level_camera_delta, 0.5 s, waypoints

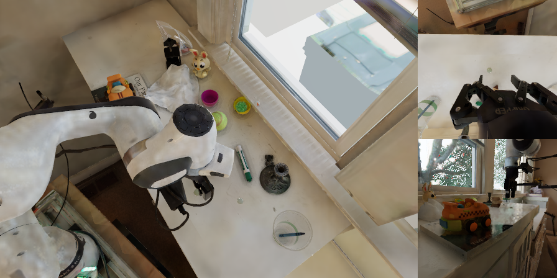R -33 744 252, -3 100 2, -55 -3 83, 82. Camera 811, 1 89 46, 100 -1 0

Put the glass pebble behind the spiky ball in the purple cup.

R506514485498500498501
